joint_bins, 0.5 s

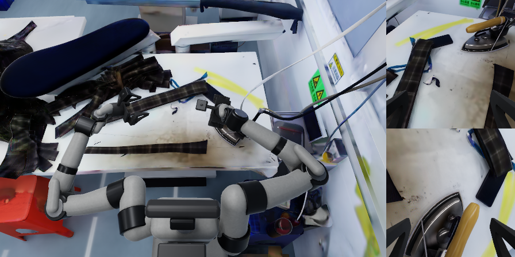R joints -59 64 -44 -135 21 58 -41, 466 -108 192, 46 29 -84, 89 -21 42, 89. L joints 3 75 35 -132 66 34 -52, 465 199 240, 44 -80 -40, -89 -45 -7, 89. Camera -109 -29 1057, 49 1 -87, 1 -100 0

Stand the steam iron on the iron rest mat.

114 127 105 130 128 145 136 252 128 128 128 128 128 128 128 253
